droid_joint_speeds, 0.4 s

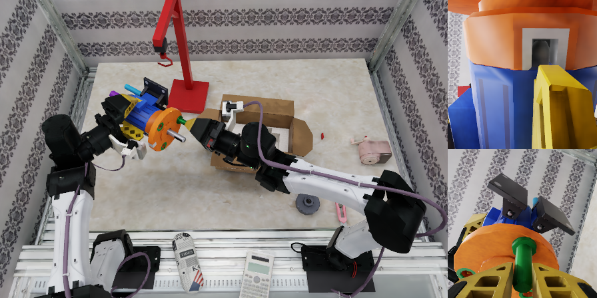R joints 55 85 54 32 -6 72, 258 96 313, 48 87 2, 29 -14 -95, 12. L joints 15 48 46 -10 53 99, 284 230 328, 75 -65 -14, -11 8 -99, 86. Camera -169 3 956, 49 2 -87, 0 -100 -2

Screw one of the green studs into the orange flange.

[0.02, 0.01, 0.01, 0.01, 0.05, -0.30, 1.00, 0.00, 0.00, 0.00, 0.00, 0.00, 0.00, 0.51]
